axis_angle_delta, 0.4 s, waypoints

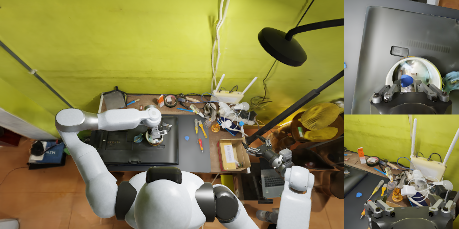R 301 -435 277, 75 33 -58, 41 -91 2, 90. L 372 75 97, 0 0 -100, -21 98 0, 27. Camera 8 -16 1235, 41 -1 -91, 1 -100 1

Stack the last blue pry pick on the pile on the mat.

left position: 0.5 -2.4 5.7; rotation: 0.01 -0.13 -0.99 4.3; gripper: 2.5
